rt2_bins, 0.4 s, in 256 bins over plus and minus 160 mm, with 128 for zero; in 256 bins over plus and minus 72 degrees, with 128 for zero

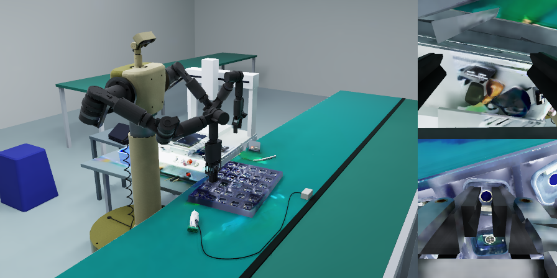R 432 -90 30, 0 0 -100, 36 93 0, 11. L 406 427 118, -1 0 -100, 1 -100 0, 78. Camera 984 -1679 859, -32 88 -34, 94 34 0

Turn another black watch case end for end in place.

0 129 124 143 127 128 127 176 128 128 128 128 128 128 0
